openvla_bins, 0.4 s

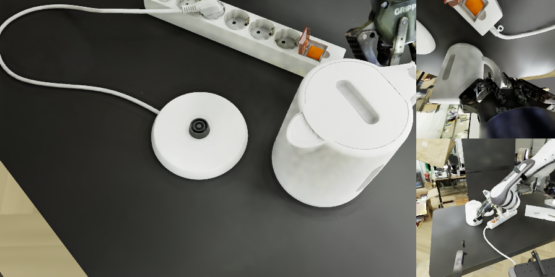R 244 -60 523, 20 89 42, 95 -28 14, 38. Camera 539, 0 -44 -90

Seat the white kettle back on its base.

128 128 128 128 128 128 110
